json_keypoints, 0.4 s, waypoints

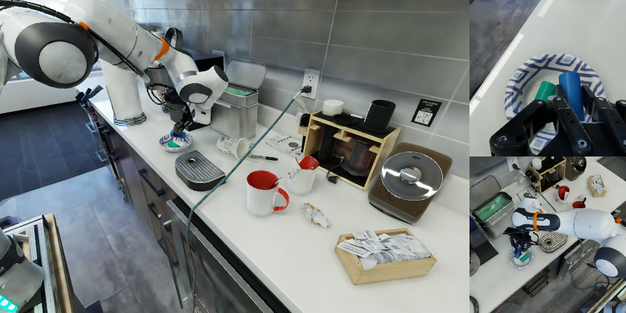R 609 260 66, -30 56 -78, 88 48 0, 28. Camera 241 -588 511, 53 66 -54, 78 -62 1
{"arm": {"points": [645.3, 193.2, 159.0, 587.9, 248.2, 65.9, 630.4, 271.3, 66.0]}}

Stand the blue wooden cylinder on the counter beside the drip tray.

{"arm": {"points": [577.4, 154.6, 262.1, 557.3, 186.6, 147.8, 572.7, 199.2, 150.3]}}
